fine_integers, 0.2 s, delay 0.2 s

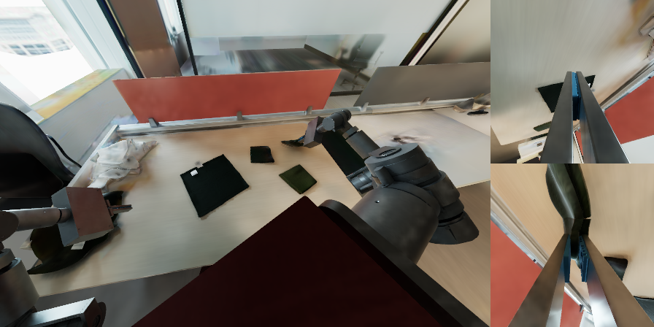R 396 -691 136, 52 -11 -85, -55 72 -43, 9. L 454 211 198, 32 -35 -88, 94 3 33, 0. Base. Head -34 50. Camera 46 -43 694, 53 -36 -77, -56 -83 0
39631,-69072,13639,-9405,24720,-4141,870,45442,21057,19824,19013,18414,-282,0,0,0,0,-5931,8717

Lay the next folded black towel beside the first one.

39649,-67472,11807,-9896,25353,-4168,0,45442,21053,19828,19008,18414,-284,0,-3,0,1,-5918,8722
